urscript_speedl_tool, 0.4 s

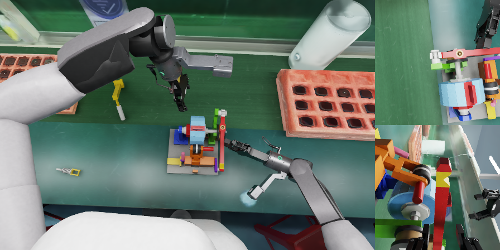R 140 670 167, -92 -1 40, 0 -100 -2, 36. L -6 563 292, 24 97 -1, -13 2 -99, 70. Camera 841, 0 94 33, 100 0 0

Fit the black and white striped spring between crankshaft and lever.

speedl(in_tool([0.002, 0.041, -0.043, 0.00, 0.00, 0.00]), a=5) # right
rq_move(0) # right
speedl(in_tool([0.000, 0.000, 0.000, 0.00, 0.00, 0.00]), a=5) # left
rq_move(1) # left
